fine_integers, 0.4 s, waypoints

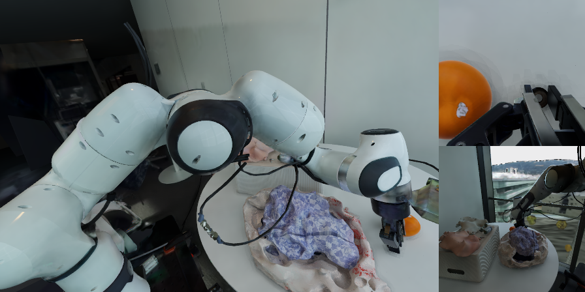R 710 -274 22, 5 -21 -98, -97 -23 0, 24. Camera 193 -401 567, 36 85 -39, 87 -46 -20
71007,-27443,2165,23500,-18590,2528,2359

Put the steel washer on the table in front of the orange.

71095,-27445,2100,23569,-18593,2517,3504
